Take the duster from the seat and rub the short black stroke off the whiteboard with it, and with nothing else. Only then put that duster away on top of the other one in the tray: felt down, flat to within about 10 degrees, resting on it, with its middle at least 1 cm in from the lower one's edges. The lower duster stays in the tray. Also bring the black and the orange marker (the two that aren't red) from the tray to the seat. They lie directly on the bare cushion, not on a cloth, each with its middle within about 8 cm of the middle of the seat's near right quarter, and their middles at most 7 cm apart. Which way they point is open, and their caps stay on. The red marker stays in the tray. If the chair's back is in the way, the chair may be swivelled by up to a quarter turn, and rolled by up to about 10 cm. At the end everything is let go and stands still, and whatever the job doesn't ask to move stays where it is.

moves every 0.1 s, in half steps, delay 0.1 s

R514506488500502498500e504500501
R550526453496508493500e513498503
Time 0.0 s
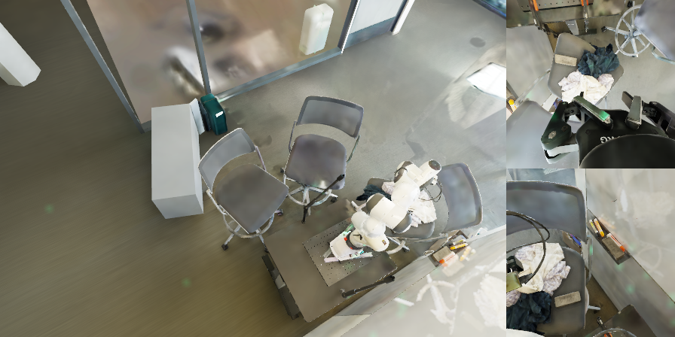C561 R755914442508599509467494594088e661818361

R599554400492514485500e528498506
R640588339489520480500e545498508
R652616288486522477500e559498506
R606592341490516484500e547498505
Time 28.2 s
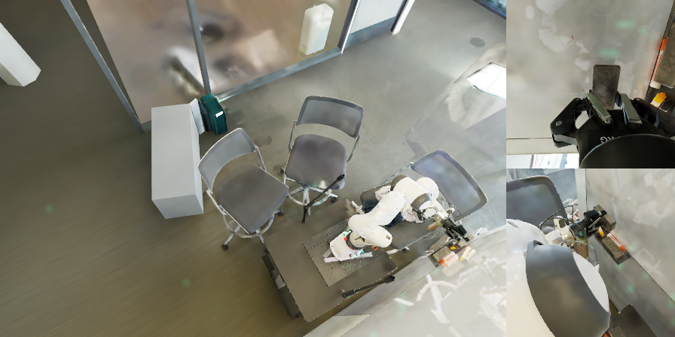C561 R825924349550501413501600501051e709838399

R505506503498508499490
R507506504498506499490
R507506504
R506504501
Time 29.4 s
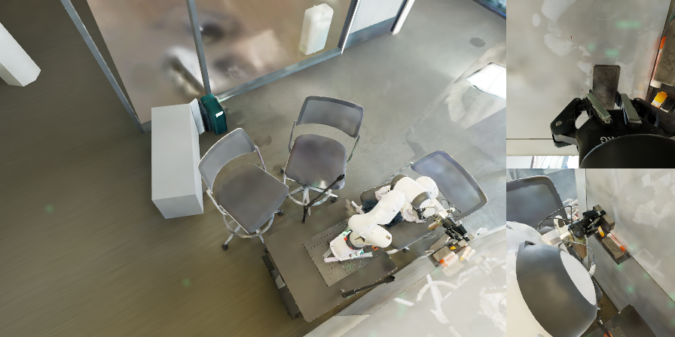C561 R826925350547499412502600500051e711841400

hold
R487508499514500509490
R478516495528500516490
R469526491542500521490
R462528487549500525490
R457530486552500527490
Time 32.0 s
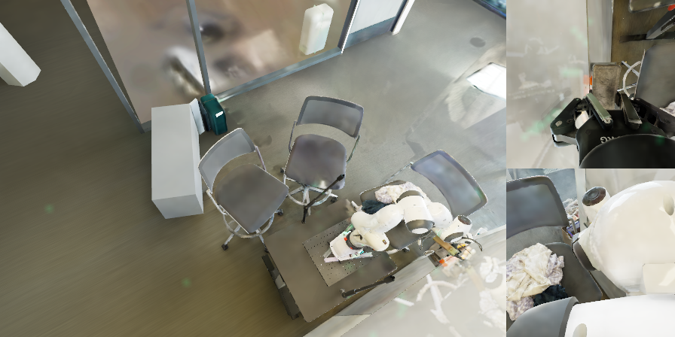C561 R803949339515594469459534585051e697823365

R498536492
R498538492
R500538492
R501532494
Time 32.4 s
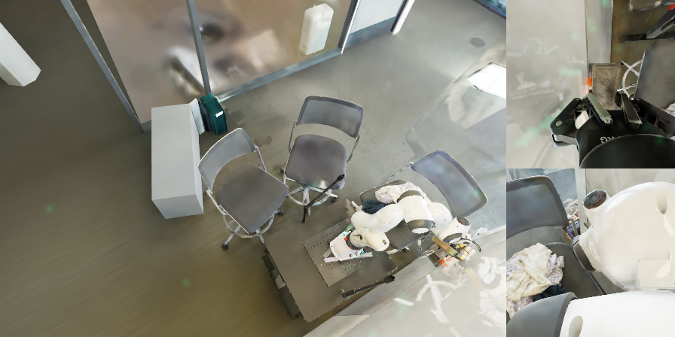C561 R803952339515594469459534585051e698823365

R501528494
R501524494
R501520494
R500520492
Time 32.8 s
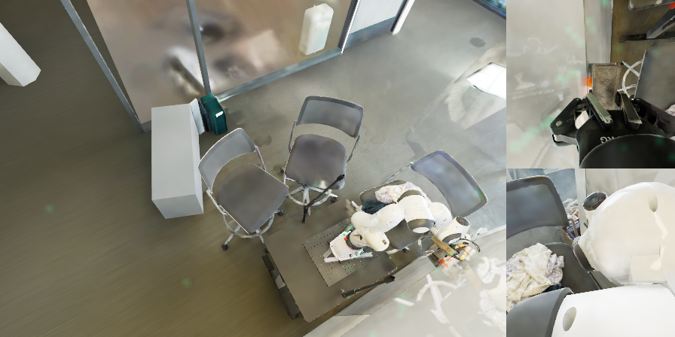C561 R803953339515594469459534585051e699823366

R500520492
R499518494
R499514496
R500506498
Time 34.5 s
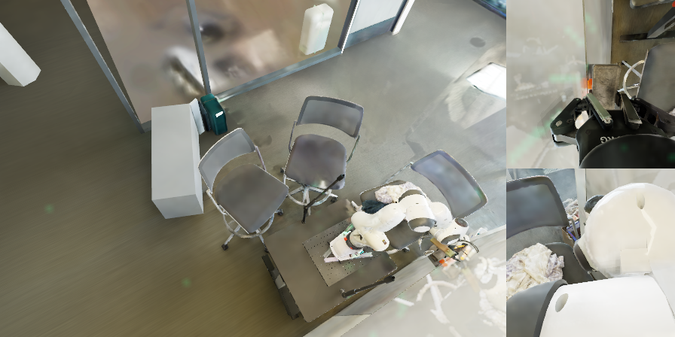C561 R803955338515594469460534585051e701824367

hold
hold
hold
hold
R498502500500500502514
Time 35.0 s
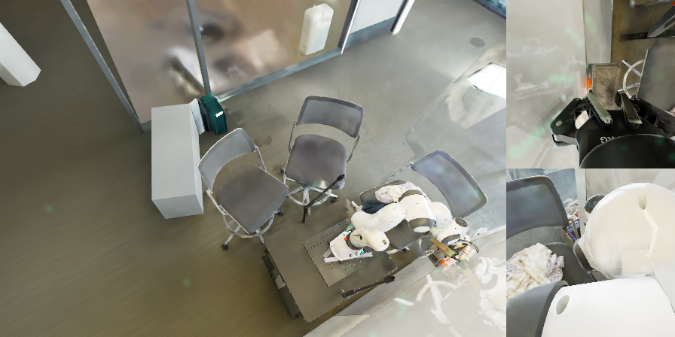C561 R803955338515594469460534585051e700824366

R498500500500500502513
R498500500500500502513
R498500500500500502508
R498500500
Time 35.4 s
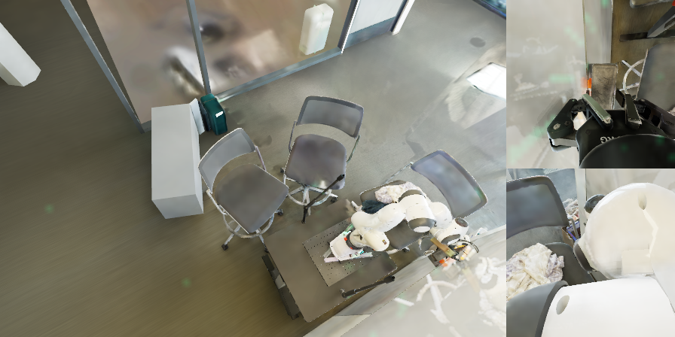C561 R803955338515594469460534585064e700824366

hold
R496476507
R494454516
R507440527498496500500
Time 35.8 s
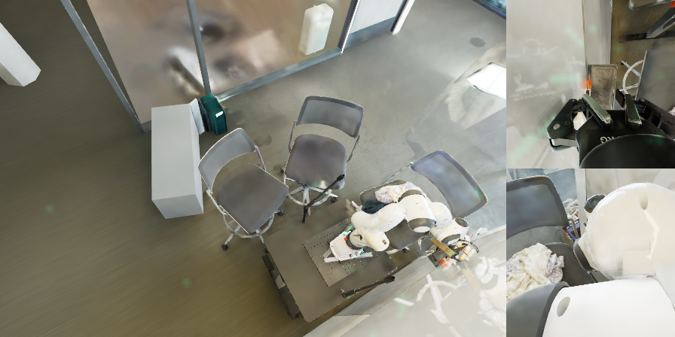C561 R802954339514594470460533585064e699824366

R521434534
R548448538495494497484
R569466539491494496484
R567484529491494498486
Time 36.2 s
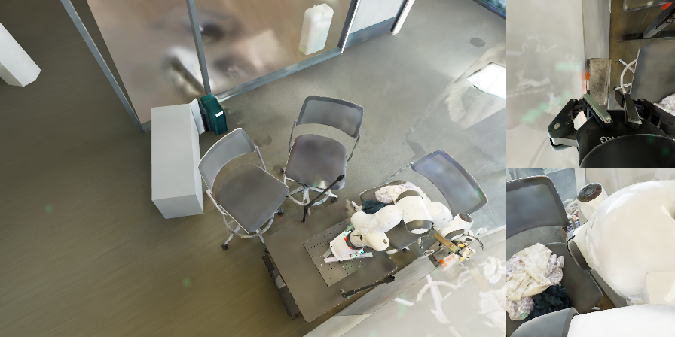C561 R806945345516594470458533585053e696822365

R577504529491496498483
R588518530489496498488
R591524527490496500489
R595536528490496500492
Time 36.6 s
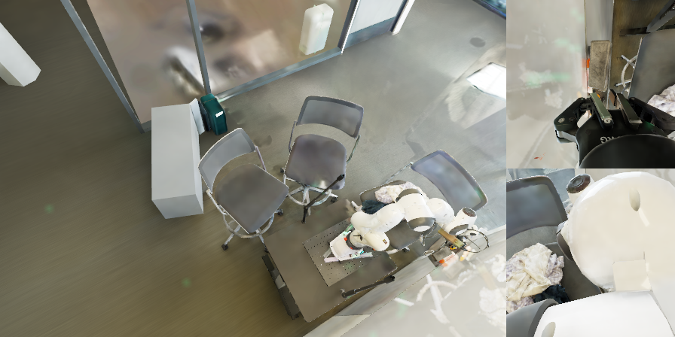C561 R815943351518593469458536583035e700825369

R597544528490496502493
R592548523492496502494
R573542511492496502500
R563542505494498501494
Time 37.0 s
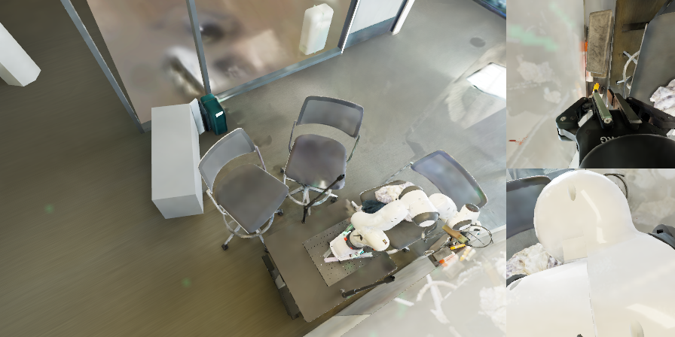C561 R825947357519593468457537582028e709829375

R556538503494498501494
R552536504496498501493
R547534505
R542534504
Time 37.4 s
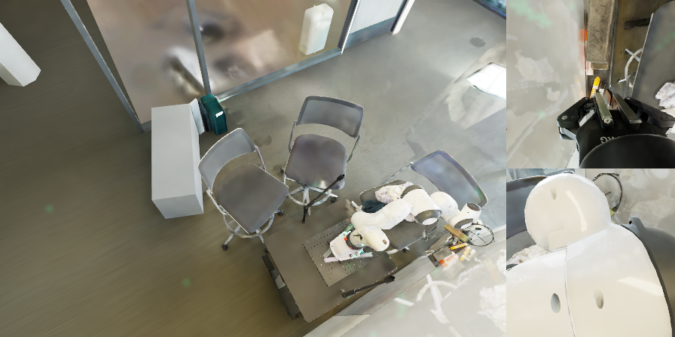C561 R830950358519592467457538582022e714833378

R538532503
R535530502
R533530500
R531530501
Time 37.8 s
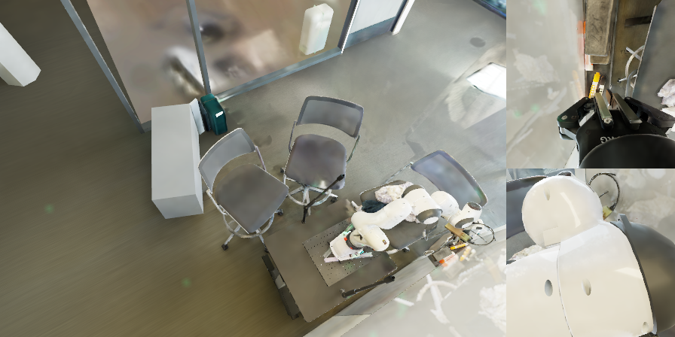C561 R833952360519592467457538582022e717836380

R529528499
R524526498
R520524497
R517522496
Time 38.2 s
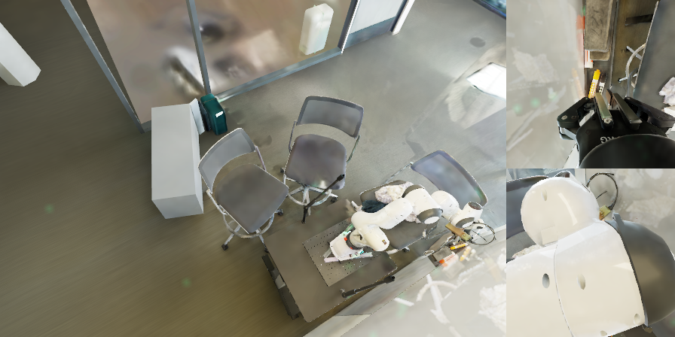C561 R835953360519592466457539582022e719837381

R515520494
R513518495
R509514496
R506506499
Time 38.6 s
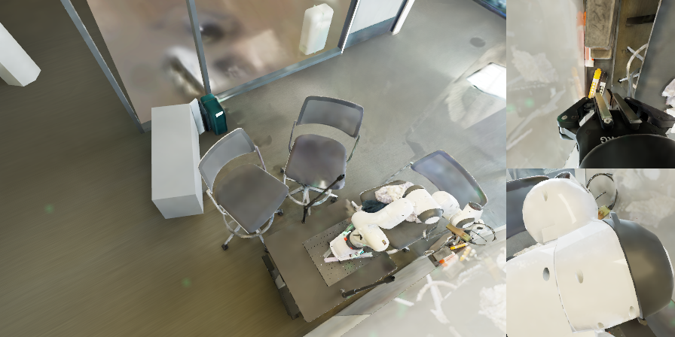C561 R837955359518592466456539581022e720839381

hold
R500496502
R498496500
R496498501
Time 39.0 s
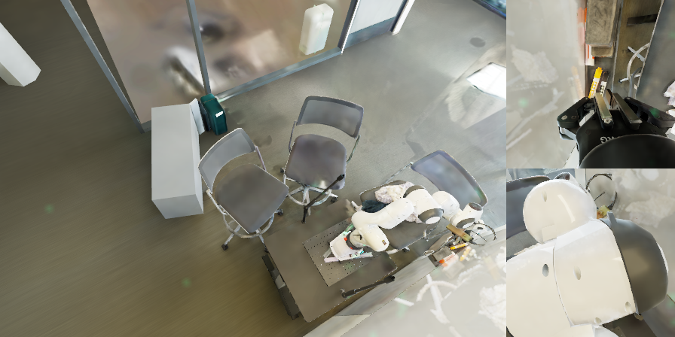C561 R838955360518592466456539581022e721840381

R496498501
R496498501
R496498501
R496498501
R496498501
R496498501
R496498501
R496498501
R496498501
R496498501
R496498501
R496498501
R494500499
R494500499
R496502499
R496500501
hold
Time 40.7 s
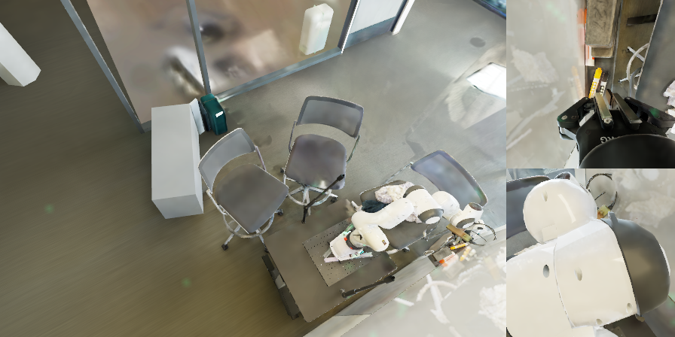C561 R837955359518592466456539581022e721839381

hold
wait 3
R505504505493510498500
R510510508486520495500
R515514511480528493500
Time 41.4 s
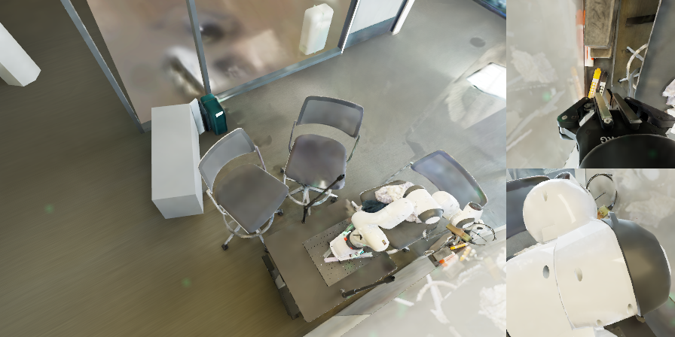C561 R836955361517592465459539583022e721840382

R525516510473532490500
R532520503475524492500
R535520493480514493500
R535520481484508494500
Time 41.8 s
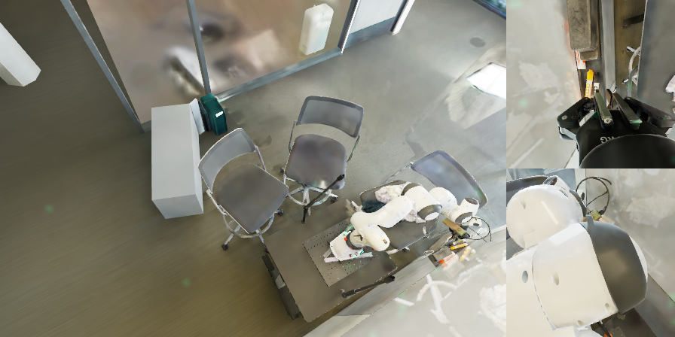C561 R835958364514589458469545584022e721842387

R533518474488506495500
R532516470488504495500
R534516471490502494500
R537516473492502494500
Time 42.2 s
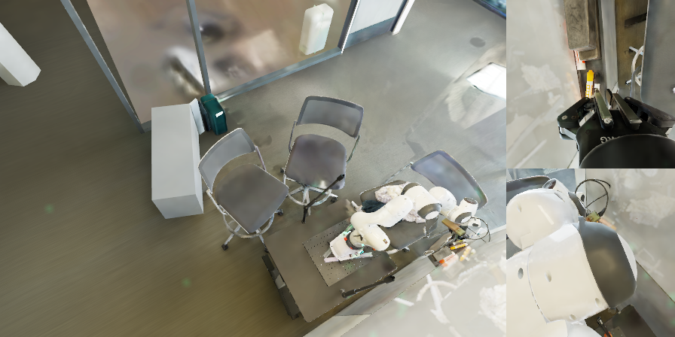C561 R835960362513589455470546583022e723844388

R539518472492502494500
R539518474492500494500
R539522476492500494500
R537528475492500494500
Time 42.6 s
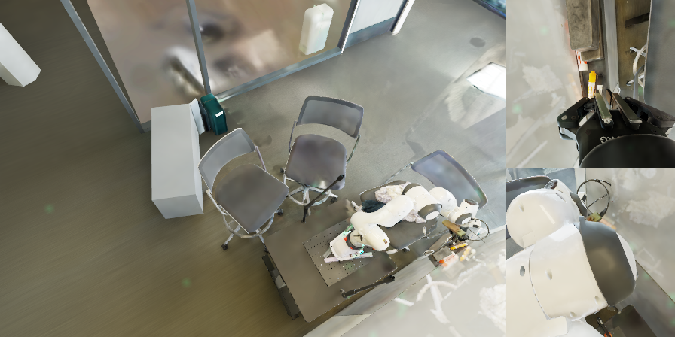C561 R836960360513588455471547583022e724845388

R539534472492500494500
R537538473492500494500
R537542475492500494500
R537542475492500494500
R537542475492500494500
R537542475492500494500
R537542475492500494500
R537542475492500494500
R537542475492500494500
R537542475492500494500
R537542475492500494500
R537542475492500494500
R537542475492500494500
R537518473492500494500
R539494472492500494500
R532496488492500494500
R526496504493498496500
R521500511493498496500
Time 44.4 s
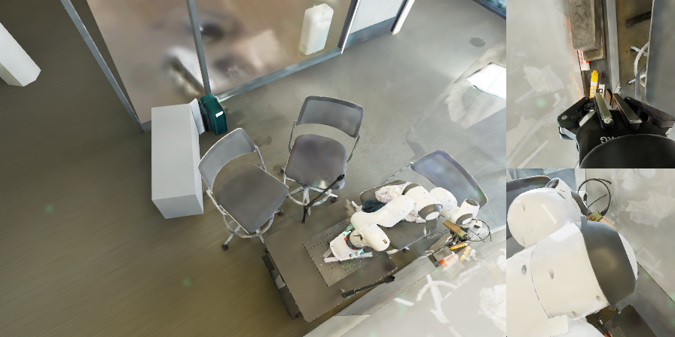C561 R837959360513588455472547584022e724845388

R522508505493498496500
R523514492493500496500
R525518484493500496500
R528520479493500496500
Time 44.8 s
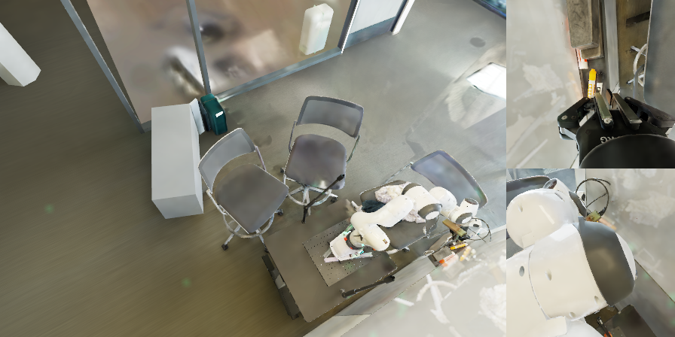C561 R837960361514588455471547583022e724845388

R529522476495500495500
R500500500500500500500
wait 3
R500490500
R500478500
R508476498497502497500
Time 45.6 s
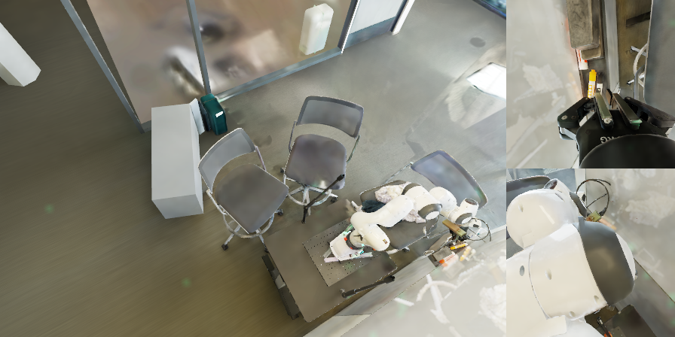C561 R837960361514588455471547583022e724845388

R514480497494502493500
R513486495492502494500
R517496492493502496500
R520500491493502496500
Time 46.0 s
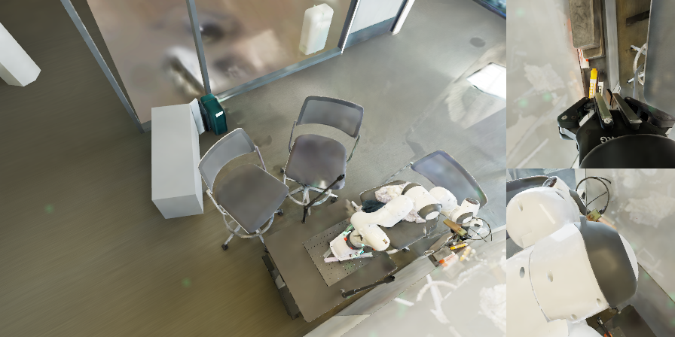C561 R837958361514588455472547584022e723844388

R526504488493502496500
R528506487493502496500
R528510489493502496500
R526512490493502496500
R527512491493502496500
R529510491493502496500
R529508491493502496500
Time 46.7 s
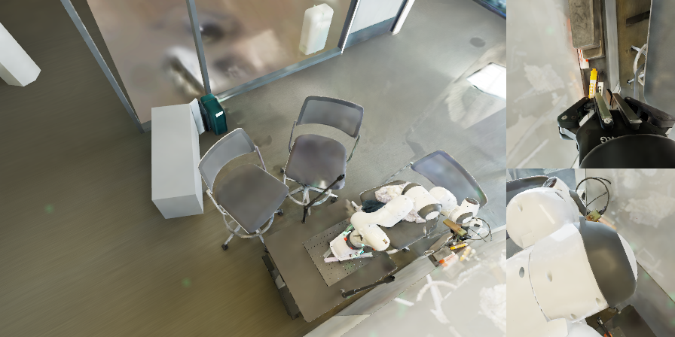C561 R837958361514588455471547583022e723844388

R529506491493502496500
R527506491493502496500
R525506492493502496500
R517506492
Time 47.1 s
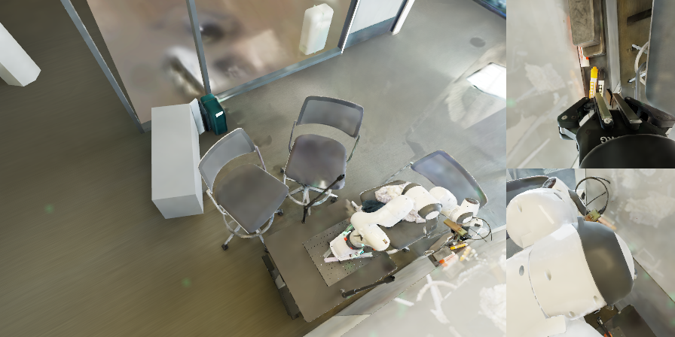C561 R839959361515587453473549583022e724846388

R511502493
R503498497
R500496498
R496496501
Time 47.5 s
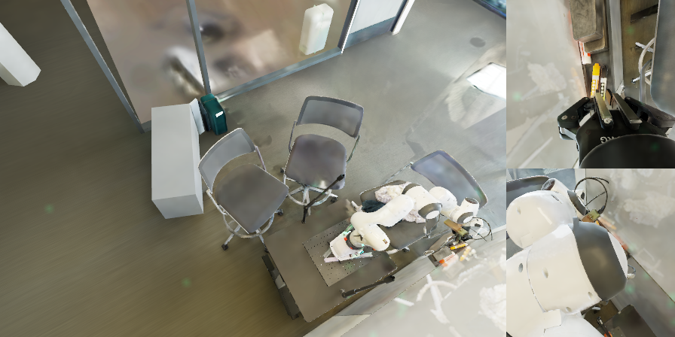C561 R841960360516586452473551582022e726848389

R494496501
R494498501
R494498501
R494498501
R494498501
R494498501
R494498501
R494498501
R494498501
R494498501
R494498501
R494500501
R494500501
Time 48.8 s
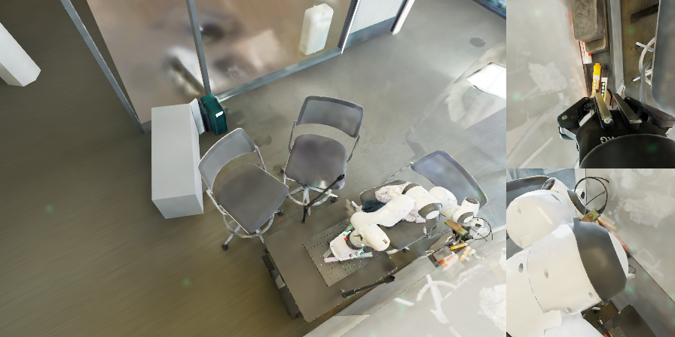C561 R841959360516586452474551582022e726848389

R497500503
R497500503
hold
hold
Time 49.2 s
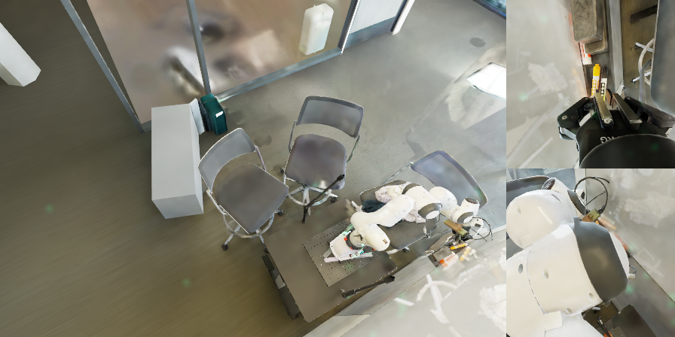C561 R840959360516586452473551582022e725847389

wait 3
R502506500502498501500
R500514498
R501518496
R504524493
R510524489
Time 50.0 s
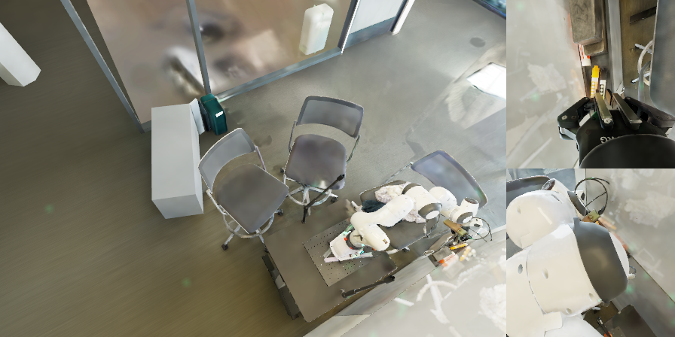C561 R839960360515586452473550582022e725847389

R514526488
R516524490
R518526491
R520528491
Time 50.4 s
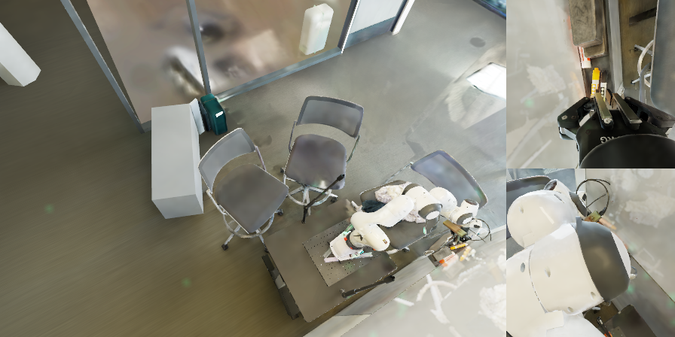C561 R839961358514587452474550582022e726847388

R519532493
R519536495
R518534498
R516532500
